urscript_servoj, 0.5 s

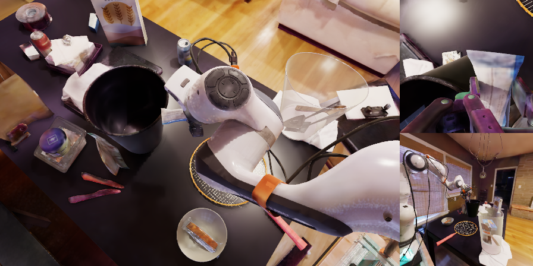R joints 16 5 -13 -116 -15 147 -43, 679 20 345, 45 -12 -89, -74 51 -44, 37. Camera 373 244 959, 35 -30 -89, -65 -76 0
servoj([0.2843, 0.0936, -0.2316, -2.0245, -0.2531, 2.5725, -0.7505])
rq_move(148)

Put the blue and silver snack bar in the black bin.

servoj([0.2702, 0.2892, -0.1823, -1.6672, -0.1813, 2.4526, -1.1059])
rq_move(253)
